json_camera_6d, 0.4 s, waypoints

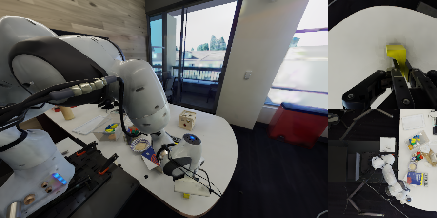R 111 422 562, 1 90 44, -99 -5 12, 14. Camera 655, -1 -90 -44
{"arm": {"position": [0.111, 0.422, 0.562], "rotation": [-0.133, 0.433, -0.891, -0.991, -0.049, 0.125], "gripper": 0.014}}

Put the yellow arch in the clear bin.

{"arm": {"position": [0.104, 0.356, 0.534], "rotation": [-0.132, 0.434, -0.891, -0.991, -0.034, 0.130], "gripper": 0.000}}
